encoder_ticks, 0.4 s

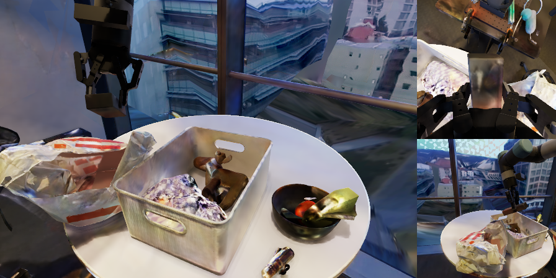R joints -181 -78 91 -77 -93 152, 456 115 361, -43 -5 -90, -44 88 16, 51. Camera 70 -285 534, 81 36 -47, 39 -92 -2
-7,1159,3079,1170,987,3774,51

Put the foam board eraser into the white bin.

-51,1177,3123,1081,1018,3887,11
